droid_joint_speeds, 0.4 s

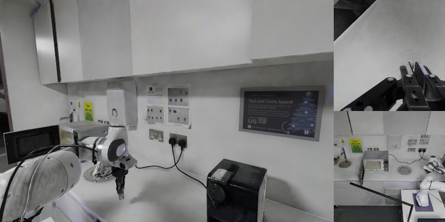R joints 52 -76 -72 -153 -66 96 67, -131 -340 56, 1 -1 -100, 76 -65 2, 10. Camera -759 83 554, 63 -77 -13, -78 -63 -1

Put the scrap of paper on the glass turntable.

[0.76, 0.24, -0.02, 0.09, 0.03, 0.20, 0.14, 1.00]
